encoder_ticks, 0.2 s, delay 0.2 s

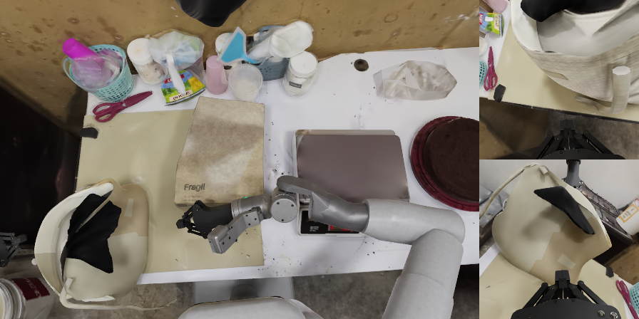R joints 59 40 -83 -117 25 0 23, 260 146 240, -8 96 -27, 81 22 54, 0. L joints -55 110 88 -71 -56 -54 -70, 259 553 182, 46 -60 -65, -88 -22 -42, 0. Camera 174 8 975, 31 -2 -95, -7 -100 0
2717,2505,1106,721,2331,2053,2311,0,1421,3296,3053,1244,1411,1429,1251,0

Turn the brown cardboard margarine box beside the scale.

2981,2765,1114,672,2306,1837,2570,0,1421,3296,3053,1244,1411,1429,1251,0
